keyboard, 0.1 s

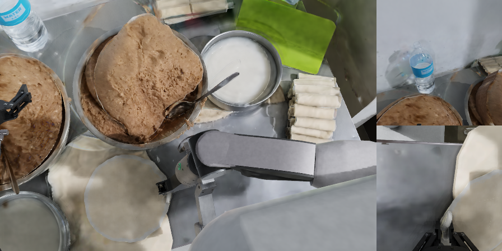R -44 934 128, -33 94 -9, -91 -34 -25, 11. L -336 685 268, -1 59 81, 100 -1 2, 70. Camera 951, 0 96 29, 100 0 0

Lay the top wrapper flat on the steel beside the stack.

R> x11
